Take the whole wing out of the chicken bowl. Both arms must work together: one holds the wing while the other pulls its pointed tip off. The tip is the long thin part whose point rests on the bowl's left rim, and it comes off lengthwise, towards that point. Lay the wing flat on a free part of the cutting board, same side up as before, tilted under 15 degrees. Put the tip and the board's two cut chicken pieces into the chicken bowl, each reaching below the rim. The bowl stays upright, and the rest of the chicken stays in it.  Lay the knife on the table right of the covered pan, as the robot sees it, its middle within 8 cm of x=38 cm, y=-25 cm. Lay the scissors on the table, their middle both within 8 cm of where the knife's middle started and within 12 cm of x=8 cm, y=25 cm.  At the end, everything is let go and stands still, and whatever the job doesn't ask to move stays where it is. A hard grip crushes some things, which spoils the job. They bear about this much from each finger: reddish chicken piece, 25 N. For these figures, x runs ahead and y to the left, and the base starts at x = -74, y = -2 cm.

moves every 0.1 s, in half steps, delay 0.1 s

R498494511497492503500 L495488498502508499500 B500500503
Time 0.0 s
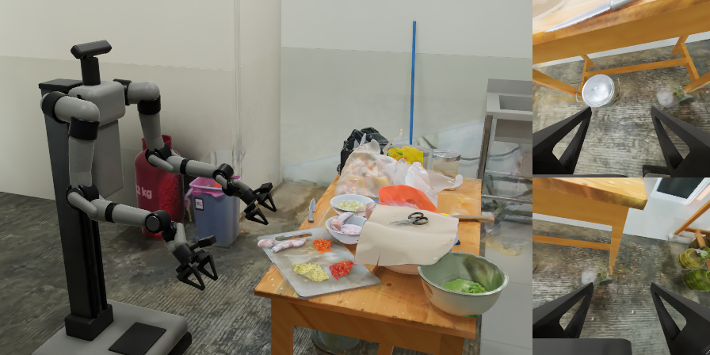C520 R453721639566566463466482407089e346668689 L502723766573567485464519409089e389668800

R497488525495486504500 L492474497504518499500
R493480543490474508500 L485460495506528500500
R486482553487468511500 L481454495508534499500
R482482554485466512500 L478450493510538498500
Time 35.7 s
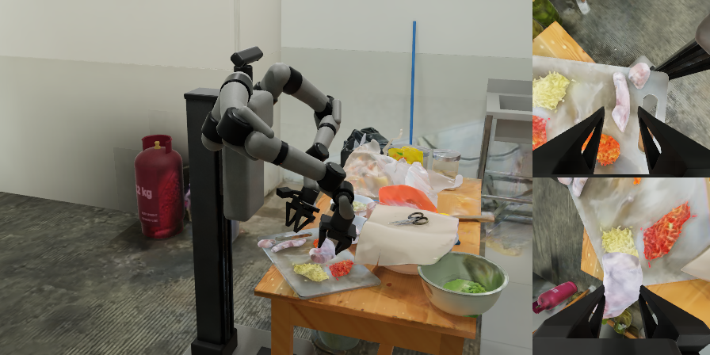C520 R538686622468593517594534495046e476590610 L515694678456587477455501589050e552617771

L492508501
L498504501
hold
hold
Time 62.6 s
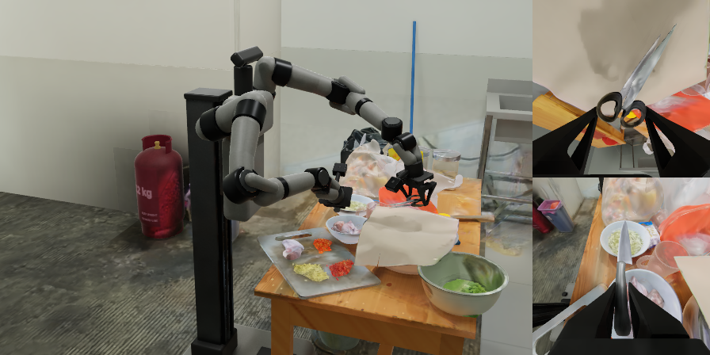C520 R558682702528561574594499465020e478630613 L615670677521598507446505584069e559595749

R494498451499508503500 L496500519498494501500
R496490444503510501500 L492500535496486500500
R498488422499512498500 L495500549497482499500
R499496447497508499500e482452486 L501500532497490499500
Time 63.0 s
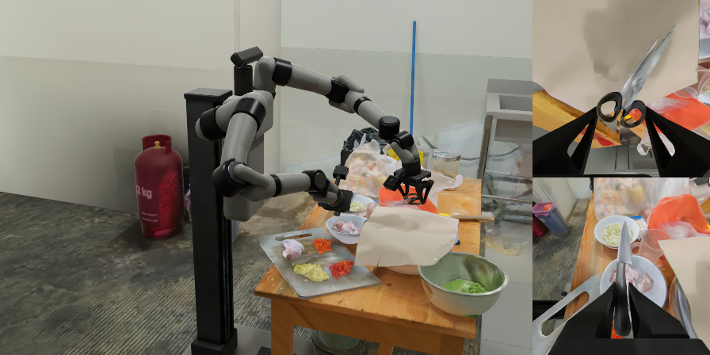C520 R558680690533561572591500458020e472623609 L614670682519598507441505581069e558595752

R494496451498508501500e485450489 L498498535496488500500
R497490441500510500500 L491498549493482498500
R498494415496514501500 L491500566495476498500
R499496442498510501500 L500500549497482497500
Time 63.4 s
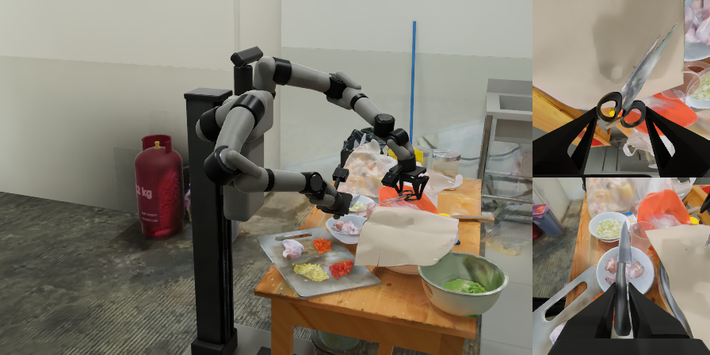C520 R556679680537561570588500453020e467614607 L612670690518598507433507573069e557593760

R496496446497510499500 L495500543495484498500
R493494436500514500500 L484500549493480498500
R493498419498518501500 L481502563496476500500
R491500426498522501500 L481504569496472500500
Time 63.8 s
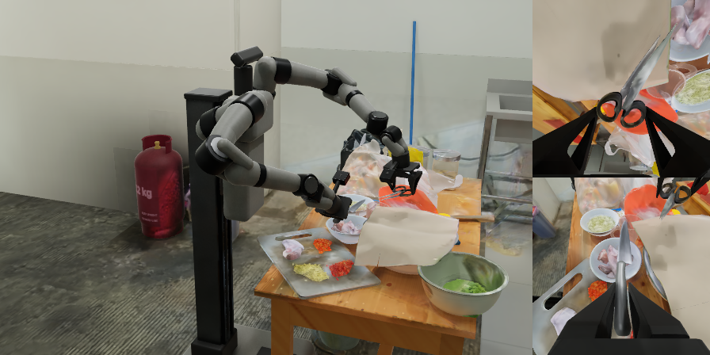C520 R556677668543561566584500445020e462606606 L609670700517598506423509563069e554590768

R490502429498528501500 L472504562493472498500
R488502440498526501500 L474506555493476498500
R486502446500524500500 L468510555495476498500
R482502447503526501500 L459514554494474500500
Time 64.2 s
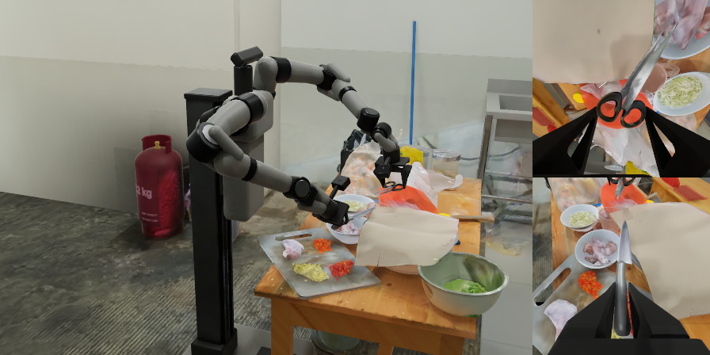C520 R555676654555561557573498431020e457598606 L603670712517598506413512547069e550588777

R482506447501524502500 L455518549494476502500
R484504446501524502500 L457516549496476500500
R483504444501528502500 L450516549496474500500
R481506445501526502500 L450518547494476500500
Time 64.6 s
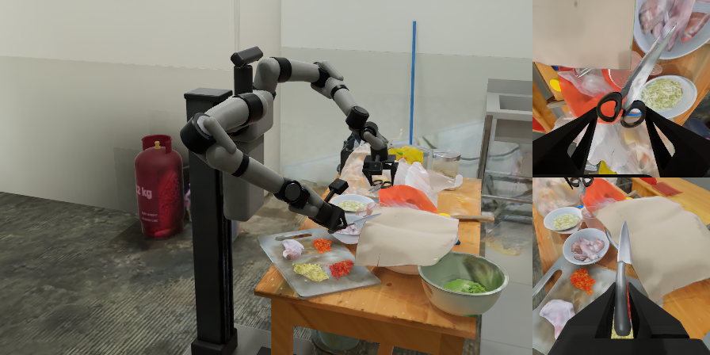C520 R553675644564561547559499420020e453593607 L594672721515599504406513530069e545587784

R481506445501526502500 L453518550494476500500
R482506441501528502500 L451518551496474500500
R480508441499526503500 L456516547496474500500
R481508439499526503500 L453516546496474500500
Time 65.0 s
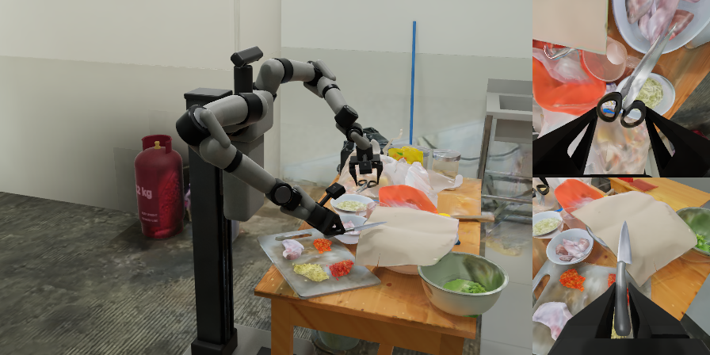C520 R550675634572560535544500410020e451588609 L583675730514599503402514513069e539588792

R481506439500528500500 L451516551496474500500
R482506441498526501500 L450516549496476501500
R480512441499526503500 L452518553496474501500
R483512438501528502500 L452516553496472500500
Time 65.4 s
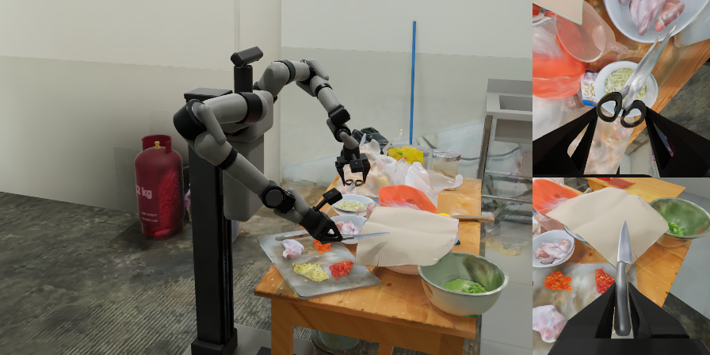C520 R547675623577560521527500404020e449585610 L573678738513599502401513495069e533587798

R482514441501526502500 L451516551496474500500e455466517
R486526447499526503500 L455518549495476498500e455464511
R491538450498528501500 L464516552494474496500
R495542459502526499500 L480512553495474493500
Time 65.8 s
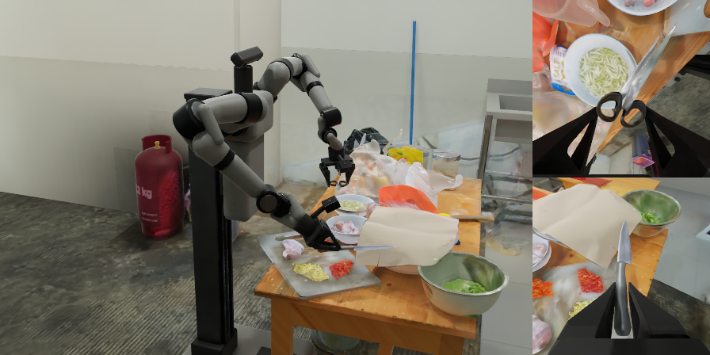C520 R545678612579561506508499400020e449586610 L561682747511599500403511477069e525582802

R504554473503522501500 L468528555499484498500
R515566477501522502500 L464542552
R523574483503520501500 L469544555
R516548492502512499500 L484528536
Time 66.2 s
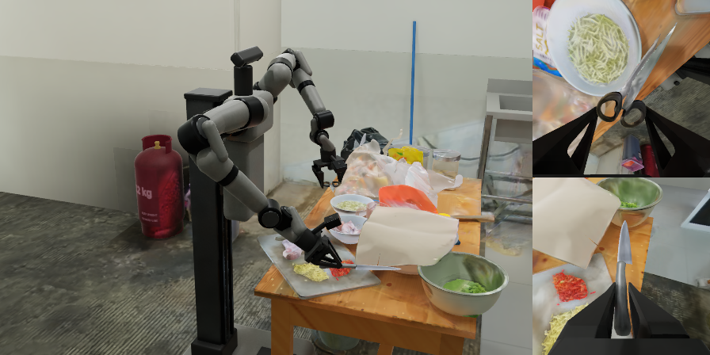C520 R547689606579561493491499400020e453595607 L555687757512599499406511469069e518579804

R522542490e527538498 L491540531
R536546482e534546500 L492558524
R547538484 L488562526
R554534496 L492564514
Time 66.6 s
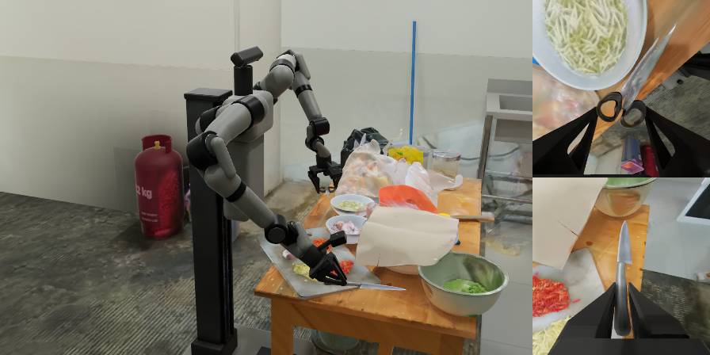C520 R551699602578561489486499401020e458606606 L553696763512599500406512467069e518581804

R545550496 L501566504
R524550495 L498556501e536536486
R508538505 L501536497e524522489
R500524504 L515516494
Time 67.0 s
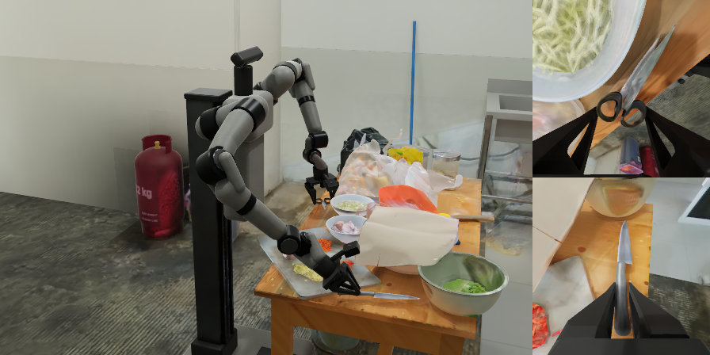C520 R559706601579561489486500401020e463615607 L550707765510599501406510468069e524587803

R501518497 L523510493497500493500
R502508499500498500518 L501512502499500498514
R502504499500498500518 L496508506500500500510
R502502499498498501512 L498506505502500499506
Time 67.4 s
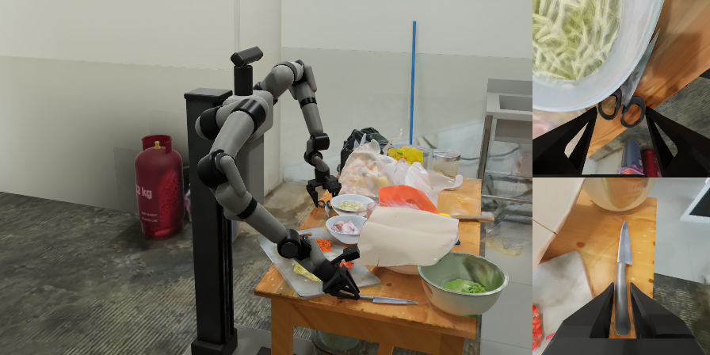C520 R559709601578561490487501401030e463617607 L552708764513599499406512468076e525589803

L499504503
L500504504
L500504504
L500504504
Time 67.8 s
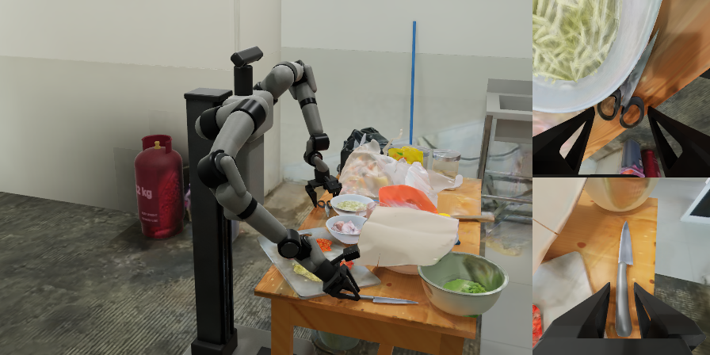C520 R559709602578561490487501401036e463617607 L552709764513599499406512468079e525589803

R497474499 L501478502
R496446501 L500454500
R482414505 L504426499
R465406505 L506412500
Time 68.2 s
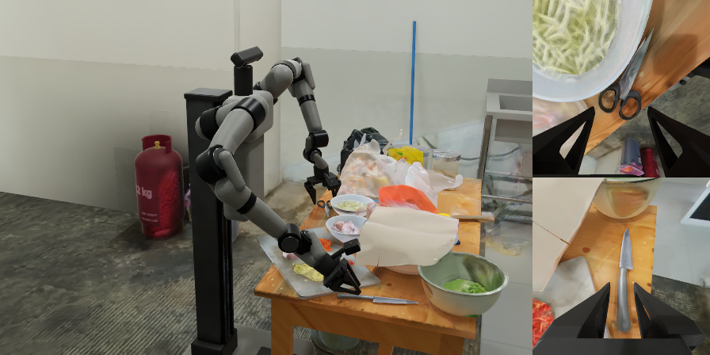C520 R559702602579560491489500401036e462612607 L552704764513599500406512468079e522585803

R455420506 L505420502
R460434502 L507432502
R475466501 L503464501
R489490498 L502484499
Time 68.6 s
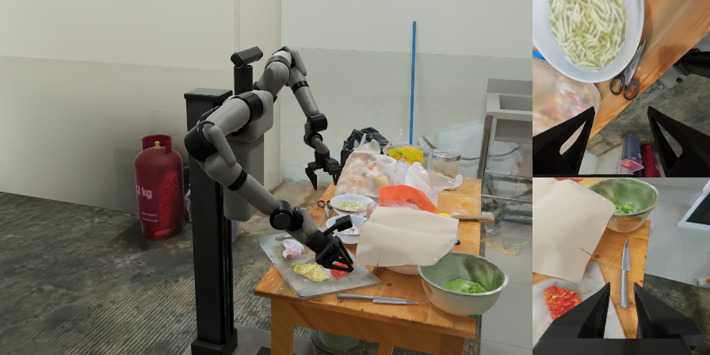C520 R553687604579561491489499401036e456598607 L552690765513599500406513467079e513576804

R494502500
R494504502
R494504502
R494504502 L499498496
R496504500
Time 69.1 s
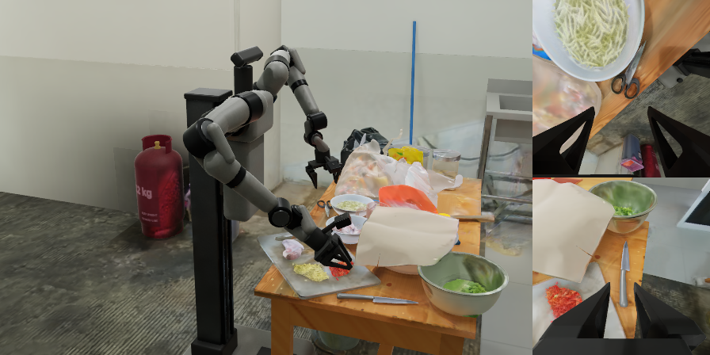C520 R553686604579561490488499401036e455596607 L552689765514599500406513468079e512575804

hold
hold
hold
hold
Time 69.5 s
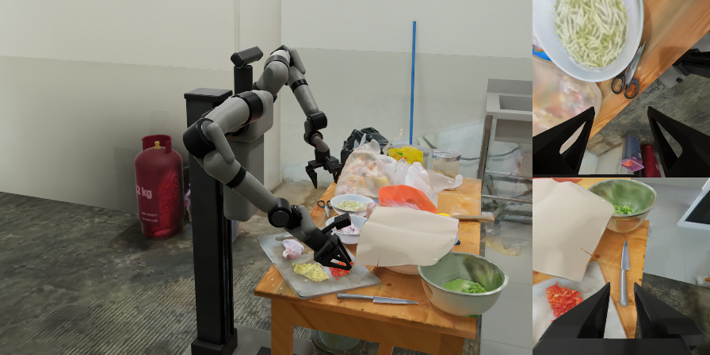C520 R552686604579561490488499401036e455596607 L552689764513599500406513468079e512575804

hold
hold
hold
hold
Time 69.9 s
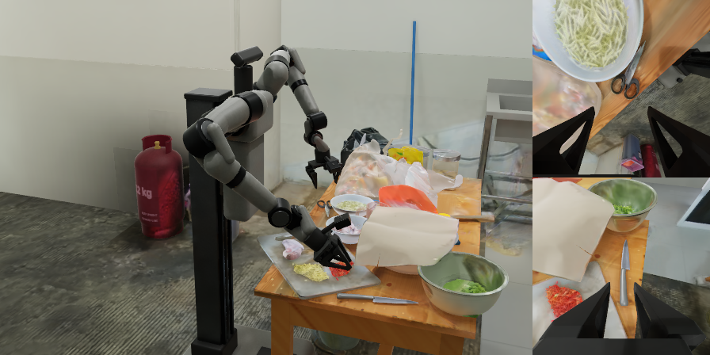C520 R552686604579561490488500401036e455596607 L552689764514599500406513468079e512575804

hold
hold
hold
hold
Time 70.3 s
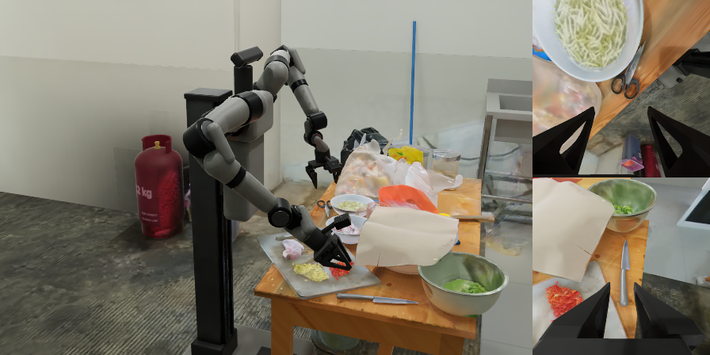C520 R552686604579561490488500401036e455596607 L552689764514599500406513468079e512575804

done
